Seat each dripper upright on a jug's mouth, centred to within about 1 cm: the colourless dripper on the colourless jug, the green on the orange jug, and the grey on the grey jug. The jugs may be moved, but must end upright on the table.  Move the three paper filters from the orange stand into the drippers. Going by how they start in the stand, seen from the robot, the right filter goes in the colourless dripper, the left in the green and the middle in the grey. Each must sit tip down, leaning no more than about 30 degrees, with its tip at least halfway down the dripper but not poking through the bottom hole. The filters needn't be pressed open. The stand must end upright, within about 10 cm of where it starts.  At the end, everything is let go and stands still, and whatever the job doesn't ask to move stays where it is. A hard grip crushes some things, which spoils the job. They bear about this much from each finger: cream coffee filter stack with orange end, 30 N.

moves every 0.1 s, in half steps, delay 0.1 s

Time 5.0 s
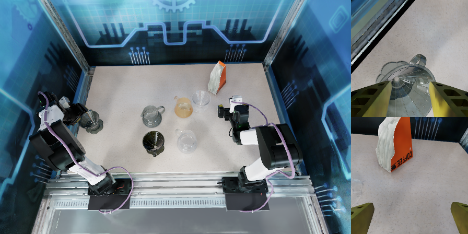C560 R572713388508540591599490496093 L380707378512587549569458558047

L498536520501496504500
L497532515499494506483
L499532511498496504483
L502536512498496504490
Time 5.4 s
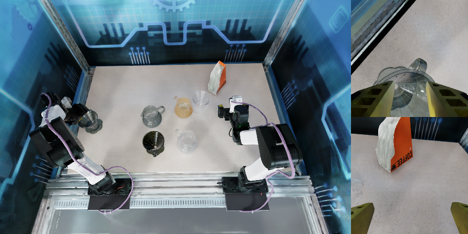C560 R572713388508540591599490496093 L380710381512586549569457558035

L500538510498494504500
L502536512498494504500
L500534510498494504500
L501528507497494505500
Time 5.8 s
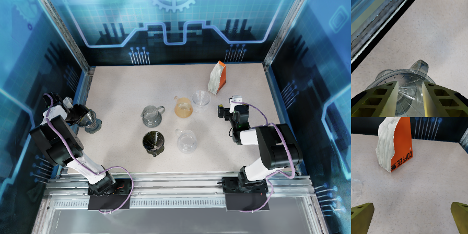C560 R572713388508540591599490496093 L380713382512586550569457558030

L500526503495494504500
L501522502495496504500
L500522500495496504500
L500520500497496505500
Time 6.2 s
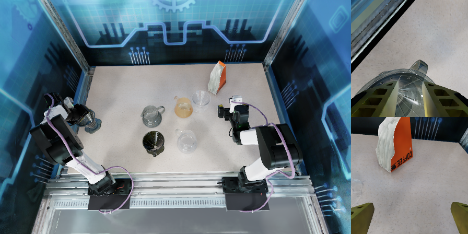C560 R572713388508540591599490496093 L380714383512586550569457558030

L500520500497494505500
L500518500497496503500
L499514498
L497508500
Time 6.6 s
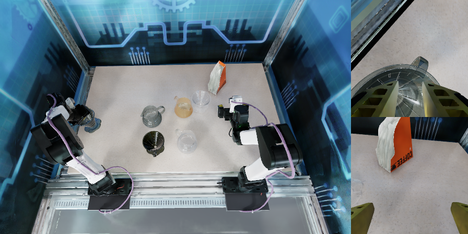C560 R572713388508540591599490496093 L381715383511586549569458559030

L499508498
L500506497
L502508496
L502508496
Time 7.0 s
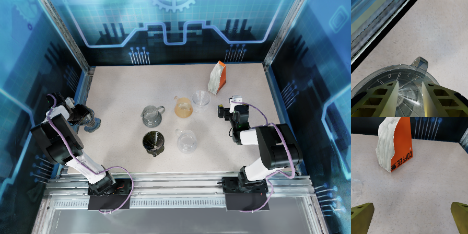C560 R572713388508540591599490496093 L380715383510586550569458559030

L502506496
L502506496
L502506496
L502506496497500500470
L502506496497500500470
L502496499500500500489
L499482506
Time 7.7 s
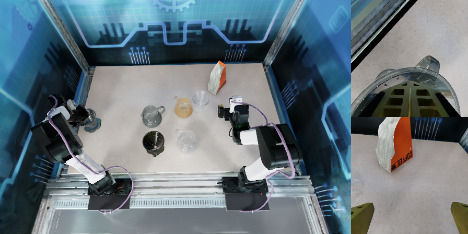C560 R572713388508540591599490496093 L380719382509588547568460561000

L499480506
L499480506
L501456507
L501430507507502502500
L527404504507500502500
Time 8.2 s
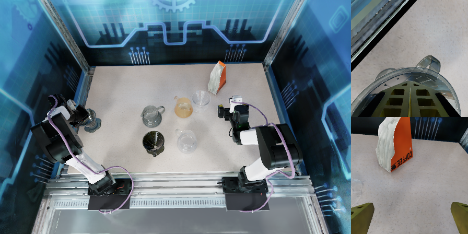C560 R572713388508540591599490496093 L380718382510588546568460561000

L552388501507500502500
L576402492
L579424486
L574442480496496495500
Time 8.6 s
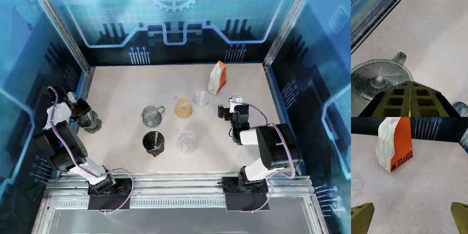C560 R572713388508540591599490496093 L389703383509586551571459557000

L549464480495494497500
L550464479495492497500
L554460481496492498500
L570450481499494498500
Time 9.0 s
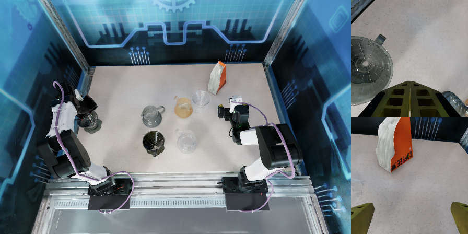C560 R572713388508540591599490496093 L400697382511586549570458558000

L551456484500494500500
L548458483500492500500
L553462485497490500500
L568456485500492500500
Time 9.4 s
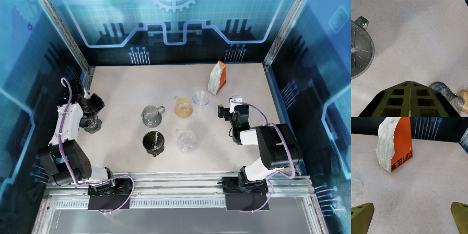C560 R572713388508540591599490496093 L410692380512587548570458557000

L552458488501492502500
L547458487503490500500
L551462486501488502500
L567462486501490502500
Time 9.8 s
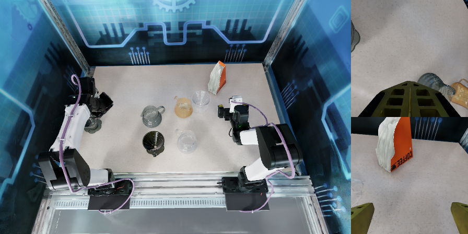C560 R572713388508540591599490496093 L422689378512587548571459557000

L551466489503492500500
L545468489503488500500
L549472488503488500500
L567470486503490503500
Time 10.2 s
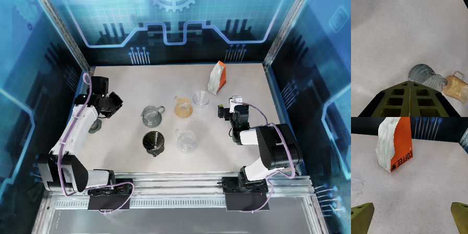C560 R572713388508540591599490496093 L434686376513588547571459557000

L550472492504490502500
L545474494504486502500
L542480494504486502500
L547484495501488502500
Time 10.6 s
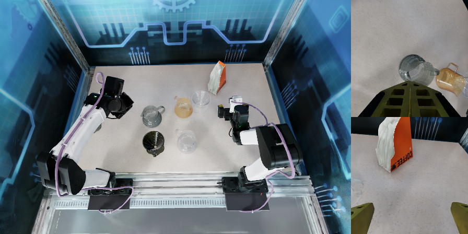C560 R572713388508540591599490496093 L446684374513587547571459557000

L544486497501490502500
L523492502500488503500
L515496503500488503500
L511496501500490503500
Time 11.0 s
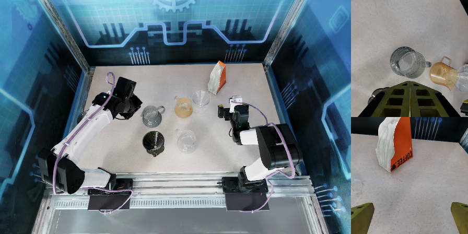C560 R572713388508540591599490496093 L454683373514587548570457557000

L514494501501492504500
L513494503501492504500
L509494505501492504500
L507496505499492506500
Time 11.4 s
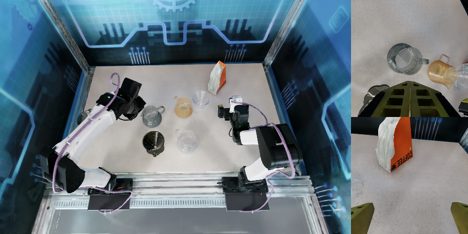C560 R572713388508540591599490496093 L458683372513587548569457558000

L507496505499494506500
L507496505501494504500
L501496504501494504500
L495494504501494504500
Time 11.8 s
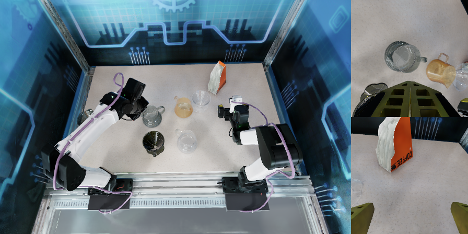C560 R572713388508540591599490496093 L461683372513587548569458558000

L492494506501494504500
L492496506501496504500
L492496506
L492496506
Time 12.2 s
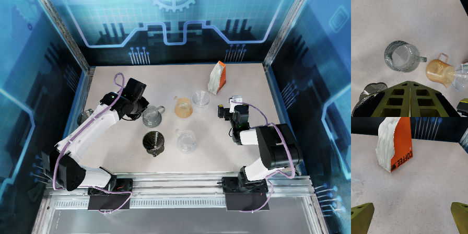C560 R572713388508540591599490496093 L461682372512587548569457559000

L494496505
L494498502
L496500501
hold
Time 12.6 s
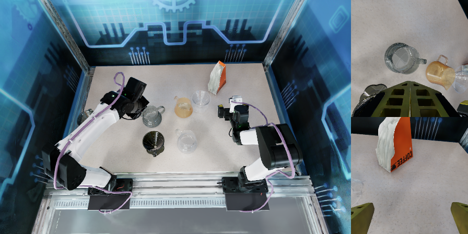C560 R572713388508540591599490496093 L460682373511587549569458559000

hold
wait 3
L478506495499492498514
L455510490497486497507
L430516485496478495507
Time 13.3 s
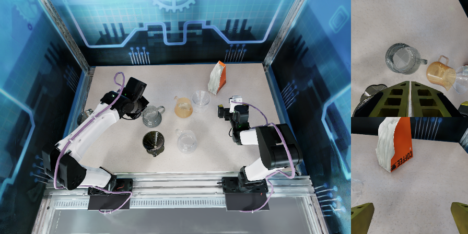C560 R572713388508540591599490496093 L459682373510587549568459560006

L410522476496472493500
L413520471498474491500
L419520468497476490506
L423520470498478488506
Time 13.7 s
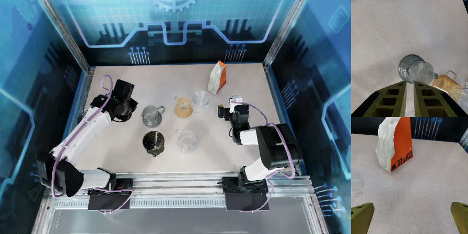C560 R572713388508540591599490496093 L445685371502587549558459571010

L427524472497478487500
L429526471497478487507
L431524474497480487507
L436524475499482486500
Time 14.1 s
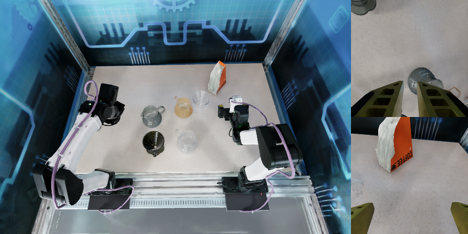C560 R572713388508540591599490496093 L430687368497588547544459580019

L433524475499484486507
L434524477500484487507
L438522479501486489500
L439522480501488489507
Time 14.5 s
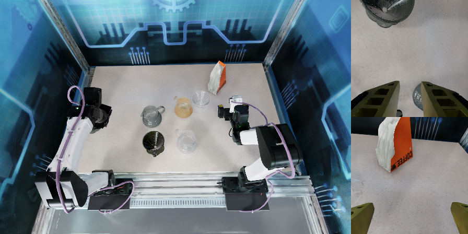C560 R572713388508540591599490496093 L415691364492590544527460587027

L438522481504488489507
L438522484504488489500
L443520488505490491507
L448518494508492491507
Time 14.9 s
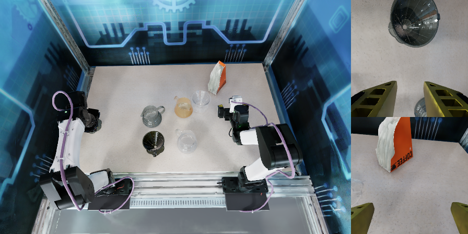C560 R572713388508540591599490496093 L401694359489591540513462591035

L456518497506494492500
L466522500505498491500
L480520504505502493500
L484516506505502493500
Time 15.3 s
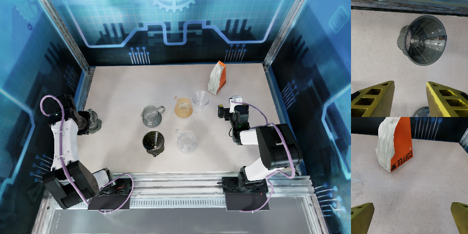C560 R572713388508540591599490496093 L392695357487591538503462592040

L487514506506502495500
L487514506506502495500
L488512507508504494500
L489510506508504494500
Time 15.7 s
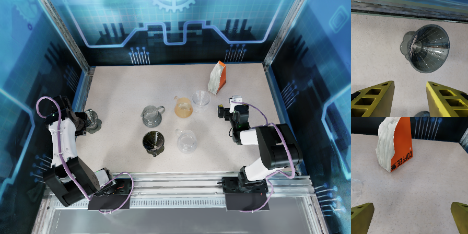C560 R572713388508540591599490496093 L388696356487592537499462593040

L489512506506504495500
L491510508507504496500
L496508511507506496500
L499506511507506496500
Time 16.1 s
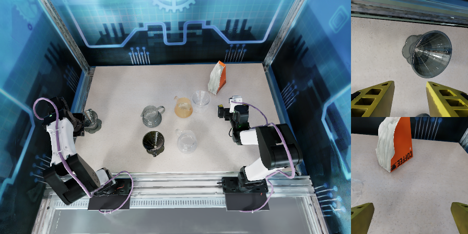C560 R572713388508540591599490496093 L386697355487592537496463593040

L503504510507508496500
L505504512509508498500
L505502512509508498500
L505504512509506498500
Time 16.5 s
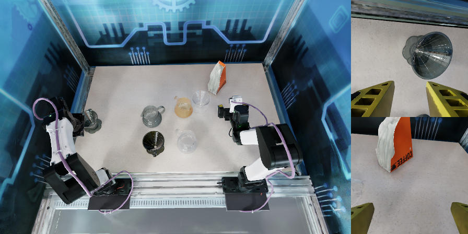C560 R572713388508540591599490496093 L385698355487592537497462593040

L504504507507506496500
L504504505505504496500
hold
hold
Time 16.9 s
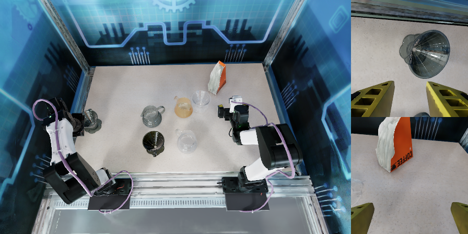C560 R572713388508540591599490496093 L386698356489591540498460592040

hold
hold
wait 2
L491524508
L481546518
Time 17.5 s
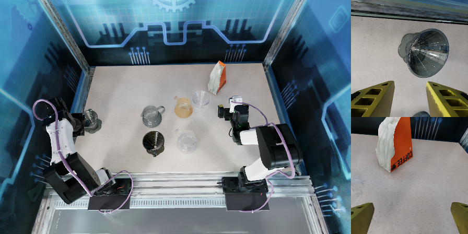C560 R572713388508540591599490496093 L386698357490591541498459591040

L476564525
L475566529
L476552530
L479538531505500503500
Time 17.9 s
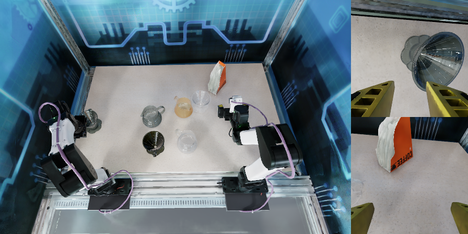C560 R572713388508540591599490496093 L384708359491592538498461592040

L484520524505500503500
L487520519504500505490
L490520513503500503490
L492526512500500500494
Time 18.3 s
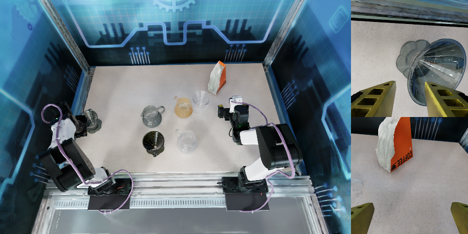C560 R572713388508540591599490496093 L382712362489591541498459591034

L493526511
L493524511
L495522509
L495524509
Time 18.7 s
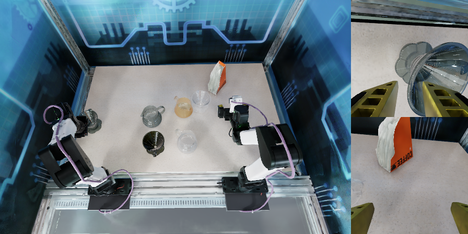C560 R572713388508540591599490496093 L381715363489591541499459591031

L496518508
L498514504
L500510503
L500508503
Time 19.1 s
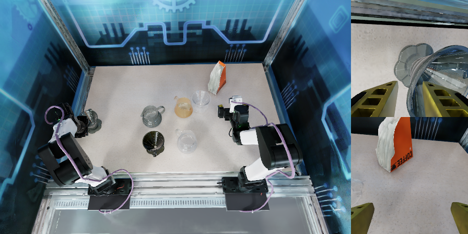C560 R572713388508540591599490496093 L381716364489590541499458591031

L500508500
L500508500
L500508500
L500506500
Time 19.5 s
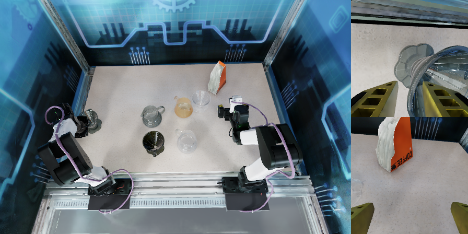C560 R572713388508540591599490496093 L381717364489591541499459591031

hold
hold
hold
L500500500500500500469
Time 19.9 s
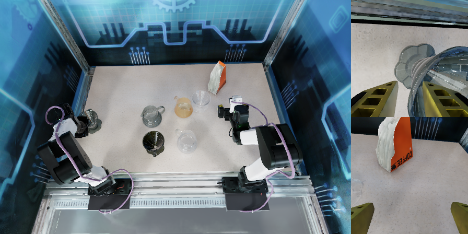C560 R572713388508540591599490496093 L381718364490591541498459591031

L500500500500500500469
L500500500500500500489
hold
hold
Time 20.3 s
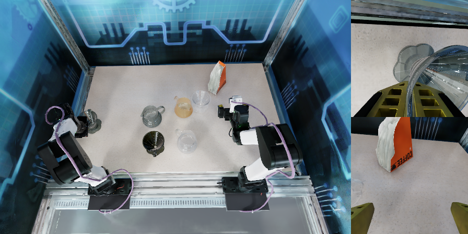C560 R572713388508540591599490496093 L381717364490591541499459591005

hold
L502474499
L503448497
L525414502498504501496
L546384509501508502496
L575366516504514502496
L595368512501516502496
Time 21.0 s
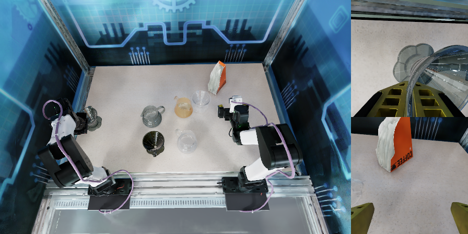C560 R572713388508540591599490496093 L385708366492591541503459591005

L609386503497514500496
L612400498494512499496
L601424494494508499496
L587440493496504501496
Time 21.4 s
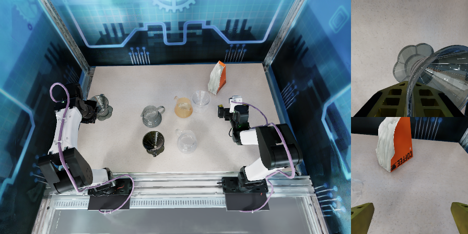C560 R572713388508540591599490496093 L404692372499590543516457589005

L576452494497500503496
L549460493498496504496
L550466500501496504496
L554474505501496504496
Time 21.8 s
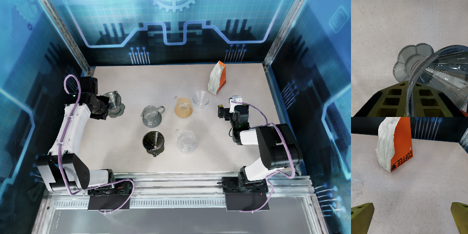C560 R572713388508540591599490496093 L418687372503591541523459588005

L570478509501500504496
L553480511
L550480513503496503496
L554478515504496505496
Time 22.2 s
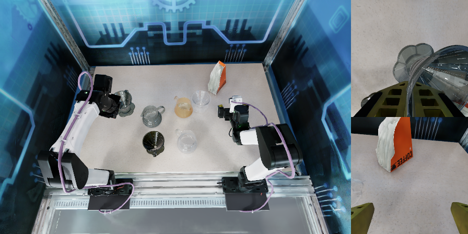C560 R572713388508540591599490496093 L430687374506591540528460587005

L569478518504500505496
L556478514
L551478515505498503496
L548478517505498503496
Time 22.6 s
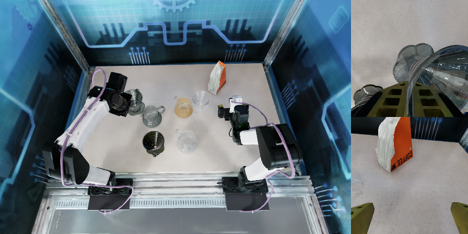C560 R572713388508540591599490496093 L442687376508592539532460586005

L552478519505498503496
L550480516505498503496
L531480513505496503496
L523482512507494505496
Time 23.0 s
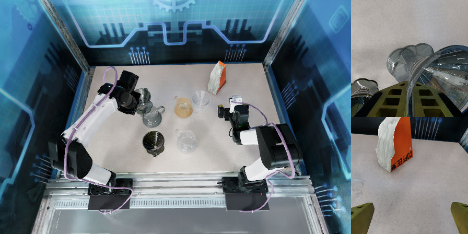C560 R572713388508540591599490496093 L452688378509592538536461585005

L517482512507494505496
L517484512507496505496
L514482514508496504496
L513480515508496504496
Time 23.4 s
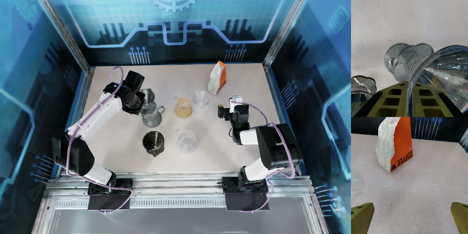C560 R572713388508540591599490496093 L456689378509592537537462585005

L514480517510496502496
L517478517510496502496
L514480517510496502496
L510476518511494501496
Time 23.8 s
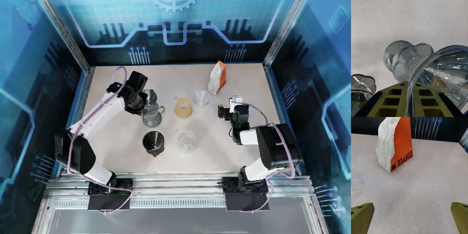C560 R572713388508540591599490496093 L458690378509593536539463584005

L504474517511494501496
L501474517511494501496
L501474517511494501496
L501474517511494501496
L501474517511494501496
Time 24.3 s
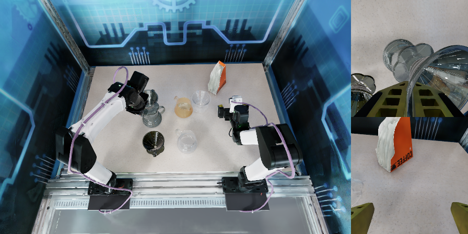C560 R572713388508540591599490496093 L459690378509593536539463584005

L501478514510494502496
L500486510507496502496
L499494506
hold
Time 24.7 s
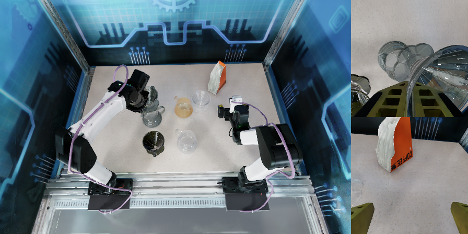C560 R572713388508540591599490496093 L459687380508591541537459584005

hold
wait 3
L499502480
L496506464
L496508457
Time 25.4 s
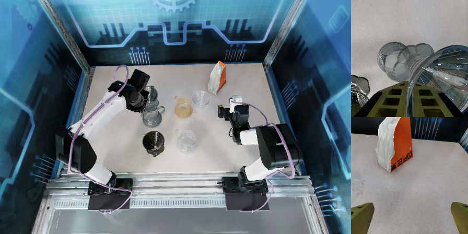C560 R572713388508540591599490496093 L459687380507591541537459584005

L491514461
L490516472
L491520479
L493520482
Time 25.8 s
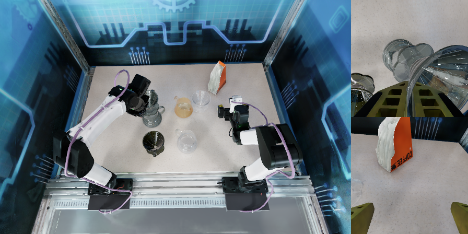C560 R572713388508540591599490496093 L459690376507591540537460584005

L494510487
L495508488
L493510488
L493514485
